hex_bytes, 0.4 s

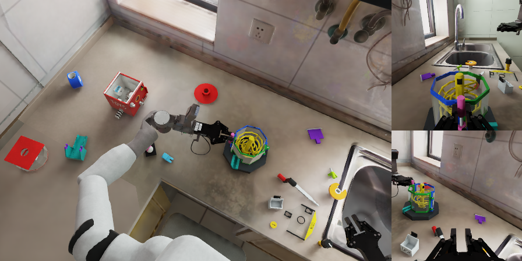R 455 812 77, -29 12 95, 94 -14 30, 14. L 130 905 379, 96 -1 -27, -27 0 -96, 11. Camera 1024, 0 91 41, 100 0 0

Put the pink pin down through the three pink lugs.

800800800800800800CE27C380A804800800800FFF
